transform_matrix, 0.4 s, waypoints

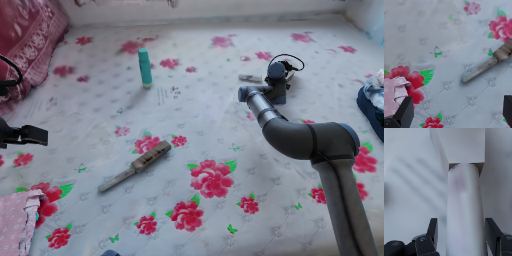R 986 -603 61, 53 -44 -72, -65 -76 -1, 50. L 368 368 413, 47 1 -88, 1 -100 0, 87. Camera -6 9 841, 67 -8 -74, -10 -99 2
right matrix: 0.547 -0.648 0.529 0.986 -0.473 -0.761 -0.444 -0.603 0.691 -0.007 -0.723 0.061; gripper: 0.050
left matrix: 0.881 0.012 0.472 0.368 0.009 -1.000 0.007 0.368 0.472 -0.002 -0.882 0.413; gripper: 0.087

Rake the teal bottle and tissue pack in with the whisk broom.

right matrix: 0.544 -0.634 0.550 0.993 -0.447 -0.773 -0.450 -0.654 0.710 -0.001 -0.704 0.056; gripper: 0.009
